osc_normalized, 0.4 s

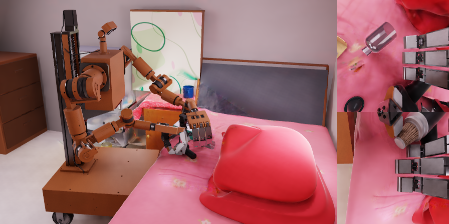R 421 -170 32, -19 -18 -96, -57 82 -4, 18, tips -135 -55 129, -138 -96 121, -91 -103 117, -71 -129 105. L 526 -89 57, -8 25 -97, 86 -47 -19, 35, tips -133 63 125, -131 103 125, -107 130 125, -83 154 113. Camera 570 -1773 860, -10 93 -34, 99 11 0

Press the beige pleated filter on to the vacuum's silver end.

[0.000, 0.000, 0.000, 0.000, 0.000, 0.000, 0.71, 0.000, 0.000, 0.000, 0.000, 0.000, 0.000, 0.000, 0.000, 0.000, 0.000, 0.000, 0.000, -0.001, 0.001, 0.141, 0.000, 0.000, 0.000, 0.42, 0.000, 0.000, 0.000, 0.000, 0.000, 0.000, 0.000, 0.000, 0.000, 0.000, 0.000, 0.000]
